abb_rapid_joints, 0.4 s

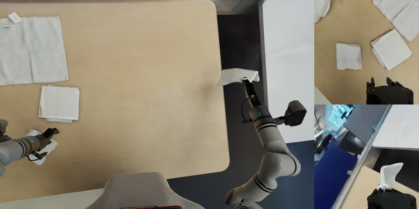R joints -5 108 -60 -115 -137 -69 221, 407 -413 240, 81 -5 -58, -51 -54 -67, 9. L joints -9 -63 107 123 110 91 -276, 187 328 148, 0 0 -100, 80 -60 0, 43. Camera 305 8 855, 2 -13 -99, 0 -99 13
T_ROB_R: MoveAbsJ [-5.0,107.9,-60.0,-115.2,-136.9,-69.3,221.1], vmax, fine, tool0;
T_ROB_R: g_MoveTo 9.2;
T_ROB_L: MoveAbsJ [-8.5,-63.4,106.8,123.0,110.4,90.9,-276.1], vmax, fine, tool0;
T_ROB_L: g_MoveTo 43.5;

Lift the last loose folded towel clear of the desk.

T_ROB_R: MoveAbsJ [-6.5,109.5,-51.2,-118.2,-147.0,-75.4,237.3], vmax, fine, tool0;
T_ROB_R: g_MoveTo 0.0;
T_ROB_L: MoveAbsJ [9.1,-62.2,106.1,115.2,115.0,77.5,-259.3], vmax, fine, tool0;
T_ROB_L: g_MoveTo 44.8;
